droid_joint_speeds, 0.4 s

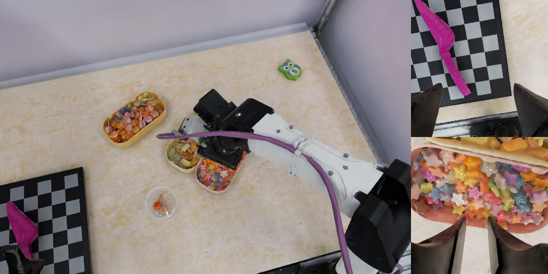R joints 30 112 90 -57 -4 -24, 335 -113 74, 11 16 -98, 82 -58 -1, 25. L joints 25 51 59 -64 21 27, 200 349 197, 62 -11 -78, -16 -99 1, 85. Camera 152 0 740, 36 -10 -93, -24 -97 1

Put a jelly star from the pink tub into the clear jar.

[0.00, 0.02, -0.07, 0.09, 0.00, 0.00, 0.69, 0.00, 0.00, 0.00, 0.00, 0.00, 0.00, 0.00]
